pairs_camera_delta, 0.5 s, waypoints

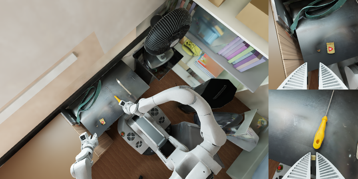R -90 147 1280, -34 1 94, 46 -87 18, 11. L -320 361 1104, -14 -7 99, 89 -44 10, 28. Camera 1300, 0 -21 -98

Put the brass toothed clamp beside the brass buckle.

R: position x=-13 y=+17 z=-2 rotation rx=-0.5 ry=-0.2 rz=-1.7 | L: position x=+0 y=+0 z=+0 grip=+2
